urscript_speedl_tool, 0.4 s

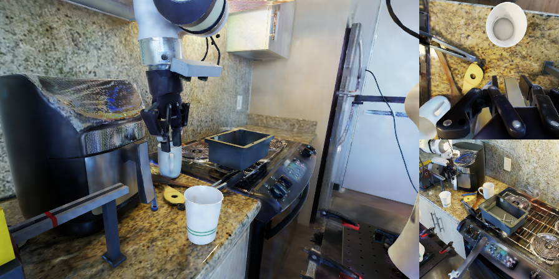R -84 133 454, 8 100 3, -47 6 -88, 35. Camera 319, 1 25 97, 100 -3 0

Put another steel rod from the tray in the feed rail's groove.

speedl(in_tool([-0.016, -0.277, 0.015, -0.02, 0.04, -0.18]), a=5)
rq_move(186)
